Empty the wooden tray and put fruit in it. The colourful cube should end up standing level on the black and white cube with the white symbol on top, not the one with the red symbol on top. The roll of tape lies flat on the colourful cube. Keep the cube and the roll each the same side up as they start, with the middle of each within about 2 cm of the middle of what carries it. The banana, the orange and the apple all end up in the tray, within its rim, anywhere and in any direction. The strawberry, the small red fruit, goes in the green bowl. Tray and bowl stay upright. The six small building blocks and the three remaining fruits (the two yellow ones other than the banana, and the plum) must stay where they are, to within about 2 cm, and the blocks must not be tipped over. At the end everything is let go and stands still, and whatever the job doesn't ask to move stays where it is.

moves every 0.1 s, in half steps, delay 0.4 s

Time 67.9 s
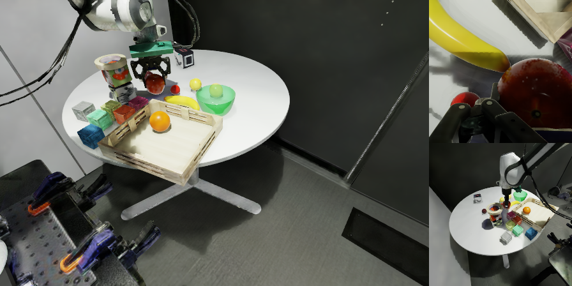C542 R443597442499600499405499469071e424475340

R550472432505496498490
R552474433506496496490
R551476435506498496490
R553478436508498497490
R554480437508498497490
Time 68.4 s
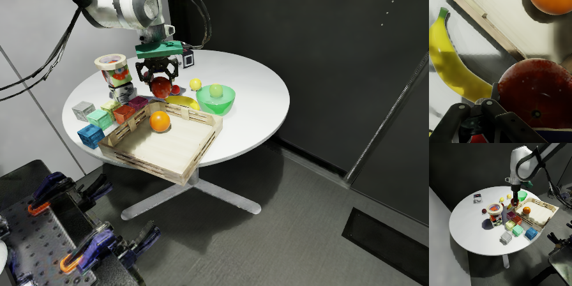C542 R452594427498600497405497469071e427466331

R557482436506498496490
R559486436506498496490
R558488438506498496490
R559492441506498496490
R559496441506498496490
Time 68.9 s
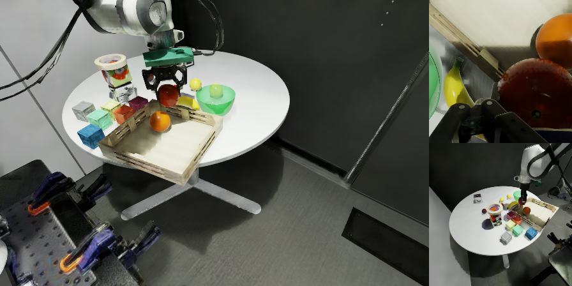C542 R461594412498600497405497468071e429460323

R559506445506496496490
R557512451507496494490
R543506471507498494490
R534514487507498494490
R529520500507496494490
